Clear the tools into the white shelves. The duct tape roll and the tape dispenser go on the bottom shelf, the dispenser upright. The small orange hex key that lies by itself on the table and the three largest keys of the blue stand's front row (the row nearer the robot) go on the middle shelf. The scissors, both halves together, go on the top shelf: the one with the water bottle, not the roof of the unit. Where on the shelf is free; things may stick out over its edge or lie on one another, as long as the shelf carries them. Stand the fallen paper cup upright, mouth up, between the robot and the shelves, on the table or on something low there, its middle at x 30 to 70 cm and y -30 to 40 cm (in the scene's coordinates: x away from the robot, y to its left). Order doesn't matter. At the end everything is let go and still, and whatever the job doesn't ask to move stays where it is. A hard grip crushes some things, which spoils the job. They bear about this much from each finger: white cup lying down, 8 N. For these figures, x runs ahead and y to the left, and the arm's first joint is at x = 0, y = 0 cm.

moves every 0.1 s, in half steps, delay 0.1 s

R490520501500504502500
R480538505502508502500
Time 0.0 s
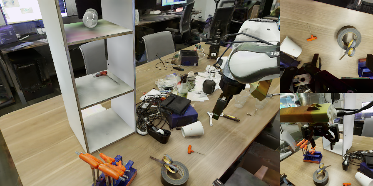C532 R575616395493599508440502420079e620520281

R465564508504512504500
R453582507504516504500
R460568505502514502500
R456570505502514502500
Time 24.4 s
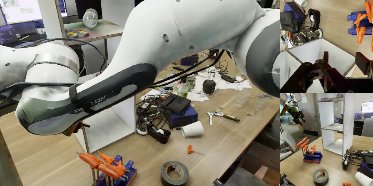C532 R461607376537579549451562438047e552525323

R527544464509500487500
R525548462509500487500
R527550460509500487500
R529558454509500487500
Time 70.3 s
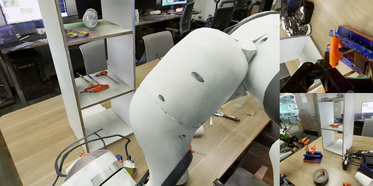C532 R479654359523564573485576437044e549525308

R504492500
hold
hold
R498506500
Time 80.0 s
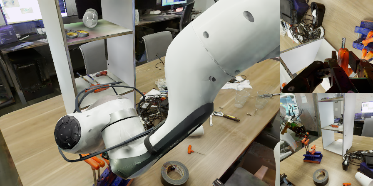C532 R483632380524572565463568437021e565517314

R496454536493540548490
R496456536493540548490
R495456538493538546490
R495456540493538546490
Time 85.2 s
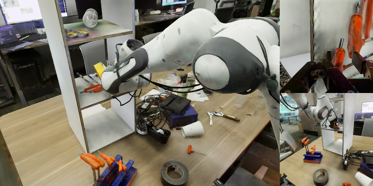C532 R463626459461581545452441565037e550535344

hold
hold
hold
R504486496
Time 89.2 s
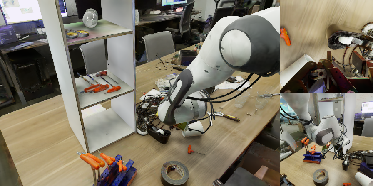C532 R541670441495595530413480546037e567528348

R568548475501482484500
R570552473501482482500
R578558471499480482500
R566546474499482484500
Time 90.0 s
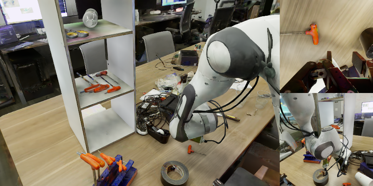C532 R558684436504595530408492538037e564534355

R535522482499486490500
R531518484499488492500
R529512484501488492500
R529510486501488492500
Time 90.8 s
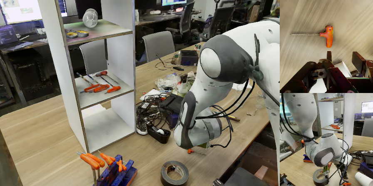C532 R565690434509595531406498534037e562538358

R521508485498490494500
R517504487498490496500
R513500489498490496500
R511496489498490496500
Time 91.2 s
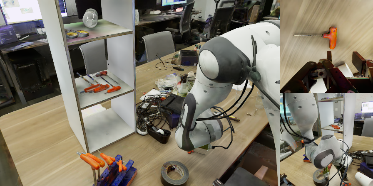C532 R566692434509595531406499533037e562539359

R511496491500492496500
R511496491500492496500
R511496489500494498500
R507496490
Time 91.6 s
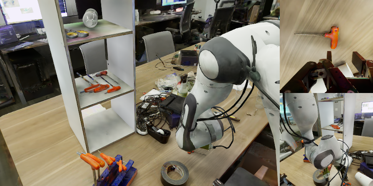C532 R567692433510595531405500531037e562539359

R503496492
R498494496
R498494498
R498494500
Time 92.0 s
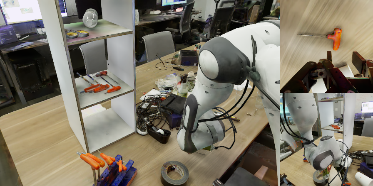C532 R568692432510595531404500530037e562539359

R498494500
R498494500
R498496498
hold
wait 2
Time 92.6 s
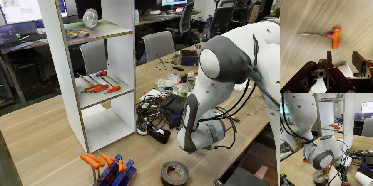C532 R568691432510594531404500530037e562539359

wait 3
R502518506
R505534510
R507552517
R508568523
R508580531
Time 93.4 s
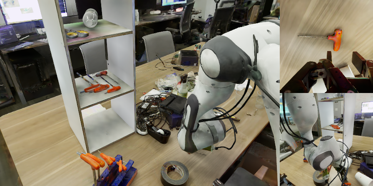C532 R569694432509595530405500530037e563541361

R506588536
R504584536
R502578534
R498564530
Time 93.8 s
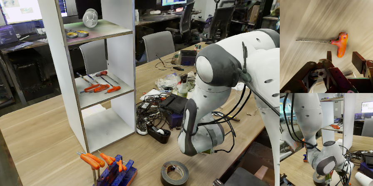C532 R570701434510595529405501530037e562546366

R496554526
R495540522
R495530518
R495524514
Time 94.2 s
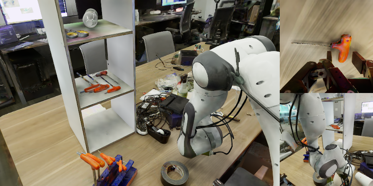C532 R570706436510595530405501530037e562551369

R495522512
R495522510502500502462
R497520508502500500462
R498516506500500500465
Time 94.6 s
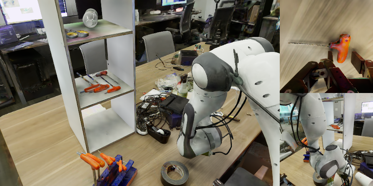C532 R570707437510595530404500529030e562552370

R500500500
R500500500500500500508
R500500498500500500508
R500500498500500500508
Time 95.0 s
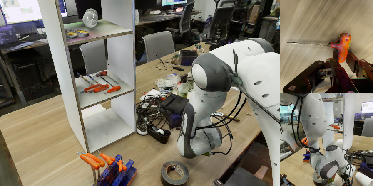C532 R570708438510595531404500530020e562553370

hold
hold
hold
R500500500500500500474
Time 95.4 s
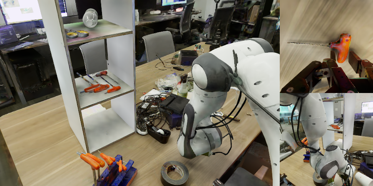C532 R570708438510595531404500530025e562553370

R500500500500500500474
R500500500500500500477
R502494496500500500482
R500494496500500500482
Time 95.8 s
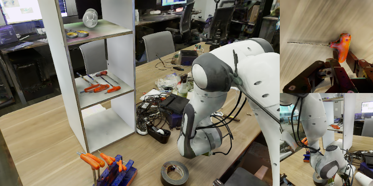C532 R570707438509595531404500530017e562553370

R502494496500500500482
R502494496
R502494496
R502494496
R500494496
R500480496
R500466496
R500450496
R502436494
R505426490
R507420486
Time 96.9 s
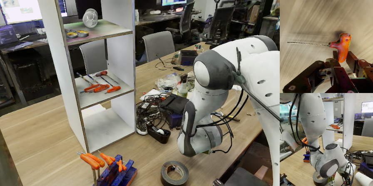C532 R570703439508594533404498530017e563550369

R505438482494500498490
R503456482494500498490
R503474480494500498490
R505484482494500496490
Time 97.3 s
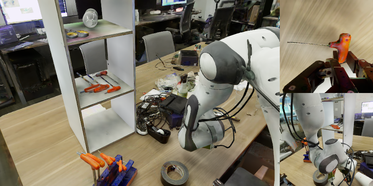C532 R570696440508594533405498530017e565544365

R505490484494500496490
R503490486494500496490
R501488490
R500490494
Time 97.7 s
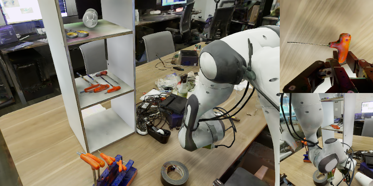C532 R570695438509594532404499529017e564543364

R502492498
R502496500
hold
hold
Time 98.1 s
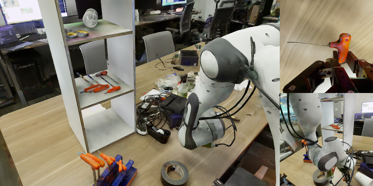C532 R570694437510595531404500529017e564542363

hold
hold
R498504502
R498504502
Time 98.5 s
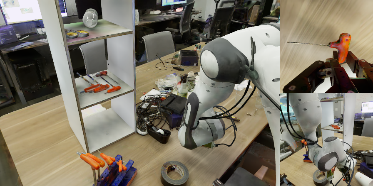C532 R571694437510595531405500530017e564541363

R498504502
R500504502
R500504502
R500504502
R500504502
R500504502
R500504502
R500504502
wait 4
R498500504
hold
hold
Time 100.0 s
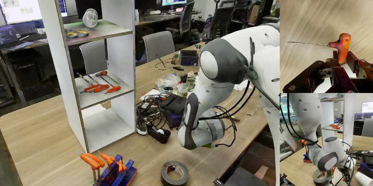C532 R570694437510595531404500530017e564542363

hold
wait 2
R482486503502492502490
R462472505504486502490
R435454508506476502490
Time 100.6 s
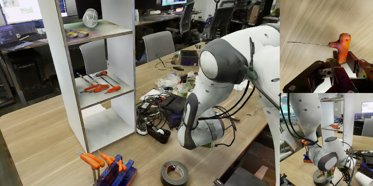C532 R569694438509594531404500527017e564541362

R417436506508468505490
R395414505510460505490
R381400504510452507490
R376390502510450505490
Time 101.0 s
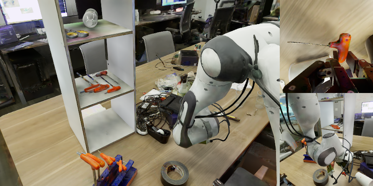C532 R557688441503593536401497514017e564539360

R374388499510450505490
R378388496510454505490
R378392492510456503490
R380396490510460503490
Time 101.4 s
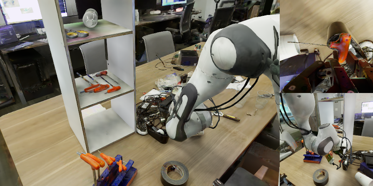C532 R537674443490590542401493490017e566533354

R382398490510464501490
R382400490510468501490
R379400488510470501490
R377400488512472501490
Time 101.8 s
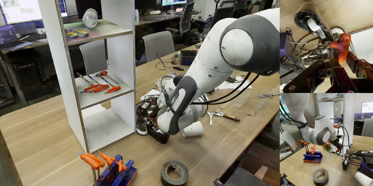C532 R518660444479586546404492472017e567528348

R379400488512472501490
R381402488512474501490
R382404490512474499490
R382404492512474499490
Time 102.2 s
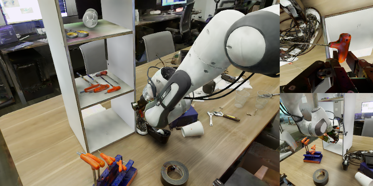C532 R498646444470582549409491459017e565526343

R380404492512474499490
R380404494514474499490
R382406494514474499490
R382406496514474499490
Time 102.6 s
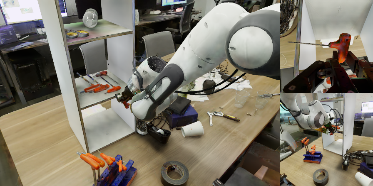C532 R478632443462577551415492448017e564525340

R380408496514474499490
R378410500514474499490
R378414502514474499490
R385438508514476499490
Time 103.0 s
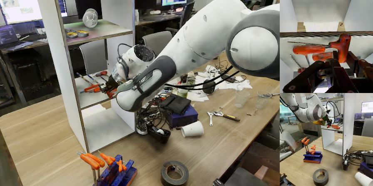C532 R457615442452572551424495436017e562526340

R393460515514478499490
R429486517510486499490
R441514520508488497490
R448532521506490496490
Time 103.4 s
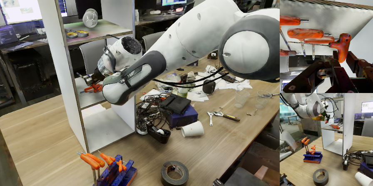C532 R445609442447568550429496430017e559528342

R459548519506492496490
R467554518506494496490
R475552514506494498490
R481538511506496498490
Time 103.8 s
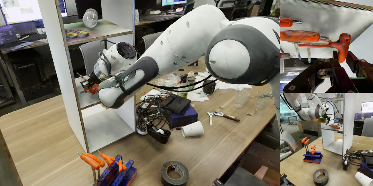C532 R440615444446568549431498428017e555533345

R487530509506496498490
R491524507504496498490
R494520506504496498490
R496520504
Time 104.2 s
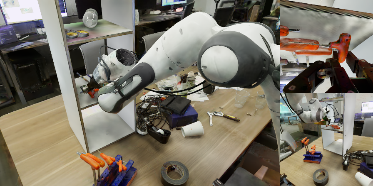C532 R439620445446568549431498427017e553536348

R494518504
R494518502
R494520502
R494516502
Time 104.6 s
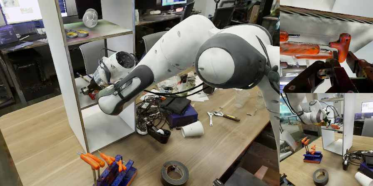C532 R439623445446568549432498427017e552537349

R496512502
R496506502
R496504500504498498516
R496504500504498498516
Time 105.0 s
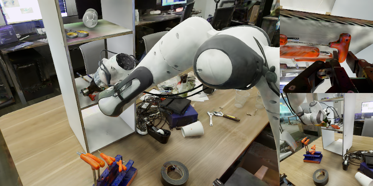C532 R439624445445568549432498427017e551538349

R496504500504498498516
R498504500504498498509
hold
hold
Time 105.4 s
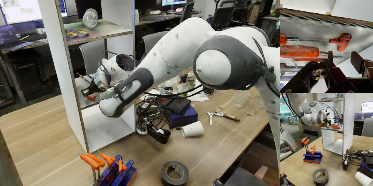C532 R439624446445568549433500426033e551538349

hold
hold
hold
hold
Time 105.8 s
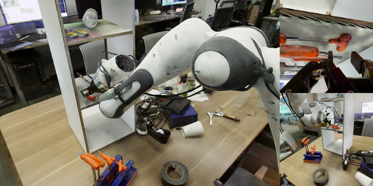C532 R438624445445567550433500426033e551538349

hold
hold
hold
hold
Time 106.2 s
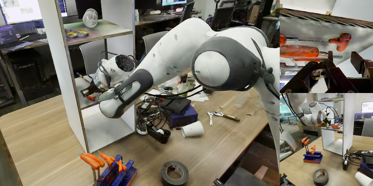C532 R438624446445567550432500426033e551538349

hold
R506488494
R511474491
R521466481
R534458472
R555468458498502498500
R572482445496504498500
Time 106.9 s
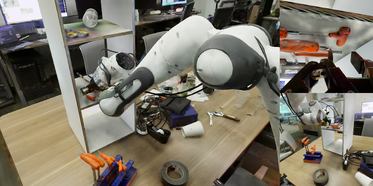C532 R439621445445566550432500426033e552537348

R587506436496506498500
R595526430494508498500
R587532436494508498500
R585542436492512497500
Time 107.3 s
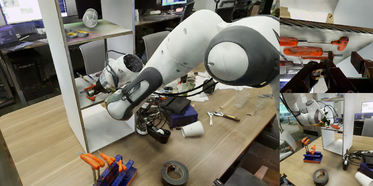C532 R449623439447567552430499428033e554531342

R582546439492514497500
R584550438492516497500
R566536448492512499500
R568536448492516499500
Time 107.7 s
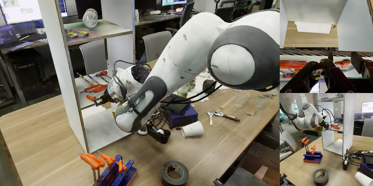C532 R458631432451569553426499433033e553529337

R572538451490520499500
R580546447490524499500
R561534452490518499500
R564538450490518497524
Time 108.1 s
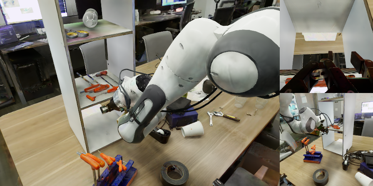C532 R466638427456571555420497440033e551528332

R569542453488522497524
R580550449488526499521
R563540456490520499512
R563544454490522499500
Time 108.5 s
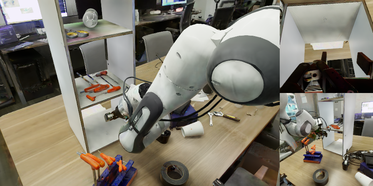C532 R474644422462574556414495449057e549528327

R567548456490524499500
R575556455488528497500
R559546462492522497500
R561550462492522497500
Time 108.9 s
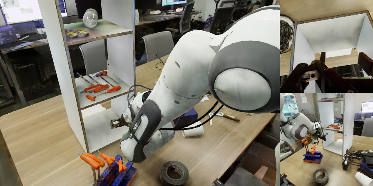C532 R481650417468577556410493458057e547528323

R565554460490524497500
R575562457490528497500
R562550466492522497500
R563550464494524498500
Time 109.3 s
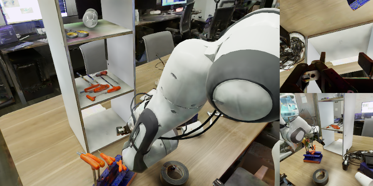C532 R490658412476580555405492470057e545529320

R567552462492526497500
R575558457492530495500
R561546464494522496500
R563548460494524496500
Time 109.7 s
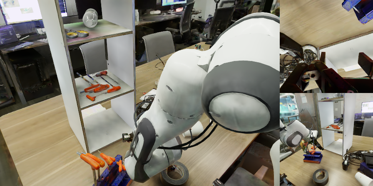C532 R496664407482582554402491481057e542531317

R567550458494526496500
R577556453494530494500
R563546462494524494500e473522462
R565548458495526492500
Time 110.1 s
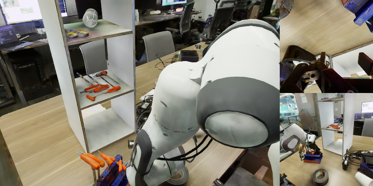C532 R505671402490584554400492494057e538534313

R571552455495528492500
R580558449493532491500
R565548458494524494500
R563546462494522494500
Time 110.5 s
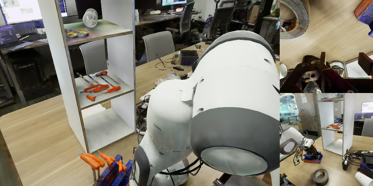C532 R512677397498585553400494505057e534538307

R558542466494522494500
R559540462494522494500
R551538461494520494500
R540530467494514496500
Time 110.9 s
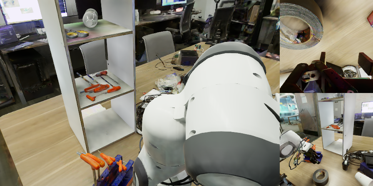C532 R518681394505585553401496515057e531541304

R536526472494512496500
R536524476494512496500
R536524474494512496500
R534522472494510496500
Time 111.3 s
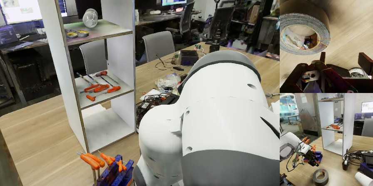C532 R521684392508585552402497520057e529544301

R532522472494510496500
R532522472494510496500
R532522472494510496500
R530518476494508496500
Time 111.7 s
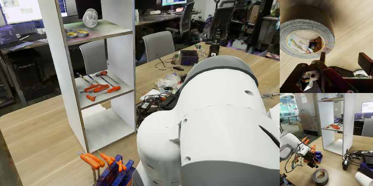C532 R523686390510585551403498523057e529545299

R525514480494506498500
R523512484494506498500
R521510483494504498500
R521510483494504498500
